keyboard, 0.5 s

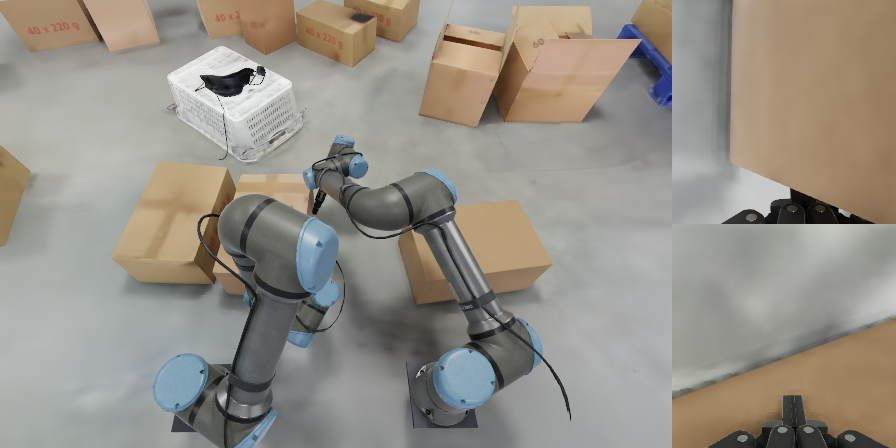R -82 1142 843, -36 81 -46, -6 -51 -86, 0. L -100 1123 522, -26 83 49, 6 -49 87, 0. Camera 1222, 0 83 56, 100 0 0

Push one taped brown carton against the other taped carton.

R> a6 r1 w1 L> a7 r3 w1 x1
